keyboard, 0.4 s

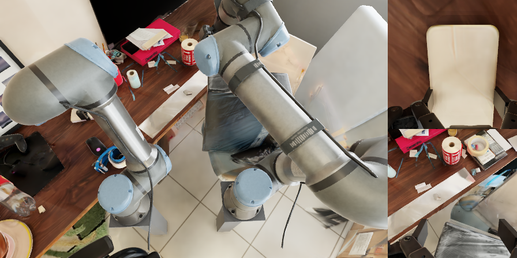R 77 545 654, -12 88 45, 96 -1 26, 88. L -536 953 626, 0 100 0, -18 0 98, 76. Camera 971, -1 87 48, 100 1 0

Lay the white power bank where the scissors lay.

L> r16 x40
